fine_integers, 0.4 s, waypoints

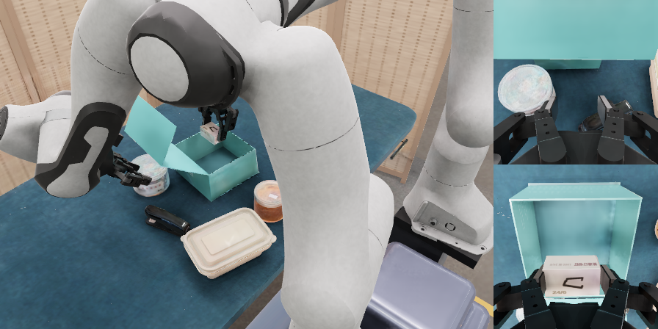R 521 1 149, 3 20 -98, -99 12 0, 56. L 527 238 151, -8 -67 -74, -99 11 0, 47. Camera -151 606 820, 51 -55 -66, -74 -68 0
52089,138,14903,-19732,22308,1994,5590,52718,23842,15124,16736,-18748,6413,4692

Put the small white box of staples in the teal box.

52407,2618,8254,-19935,22141,2014,1579,52712,23829,15118,16725,-18757,6389,4731
